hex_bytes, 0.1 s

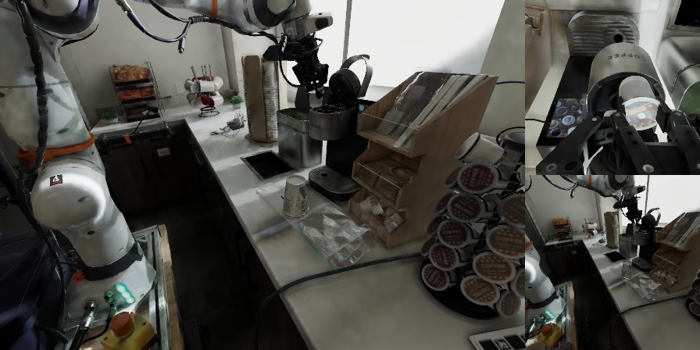R 157 136 754, 29 94 17, -49 -1 87, 36. Camera 485, -4 48 87, 100 8 0

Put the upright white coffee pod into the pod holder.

7D580180F8088047F8FF0
